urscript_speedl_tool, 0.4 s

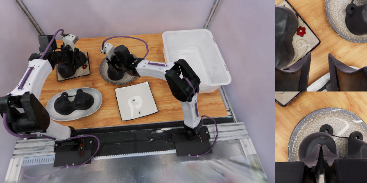R -152 722 570, -67 48 57, 56 -18 81, 6. L -328 661 541, 33 65 68, 90 -1 -43, 29. Camera 847, -1 88 47, 100 1 0

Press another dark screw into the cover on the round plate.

speedl(in_tool([-0.019, -0.003, -0.001, 0.00, -0.07, 0.00]), a=5) # right
rq_move(255) # right
speedl(in_tool([0.000, 0.000, 0.000, 0.00, 0.00, 0.00]), a=5) # left
rq_move(169) # left
